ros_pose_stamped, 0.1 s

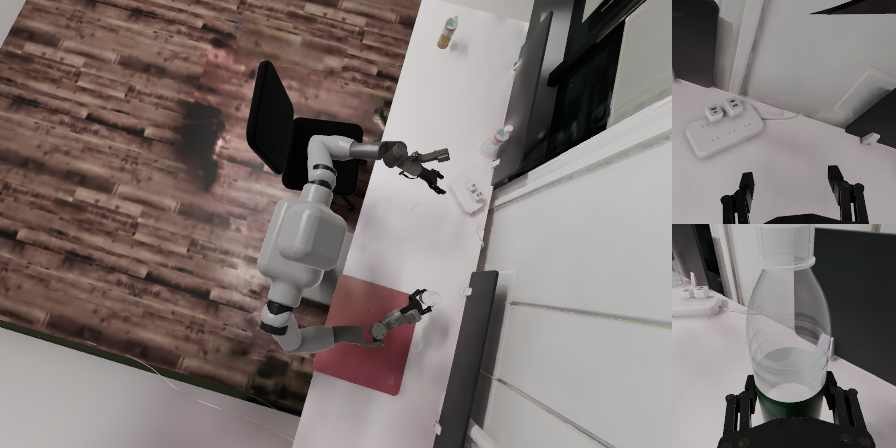R 524 -35 163, 69 71 -17, 72 -70 0, 60. L 439 412 278, 88 -3 -48, 18 -90 39, 72. Camera 138 -68 1486, -5 16 -99, 96 29 0
right_pose: {position: {x: 0.5240, y: -0.0353, z: 0.1628}, orientation: {x: -0.703, y: -0.300, z: -0.594, w: 0.250}}
right_gripper: {position: 0.0602}
left_pose: {position: {x: 0.4386, y: 0.4122, z: 0.2781}, orientation: {x: 0.840, y: 0.183, z: 0.495, w: 0.124}}
left_gripper: {position: 0.0718}

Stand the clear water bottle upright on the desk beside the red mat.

right_pose: {position: {x: 0.5095, y: -0.0712, z: 0.1610}, orientation: {x: -0.715, y: -0.277, z: -0.599, w: 0.233}}
right_gripper: {position: 0.0199}
left_pose: {position: {x: 0.3893, y: 0.4576, z: 0.2663}, orientation: {x: 0.839, y: 0.208, z: 0.492, w: 0.103}}
left_gripper: {position: 0.0721}
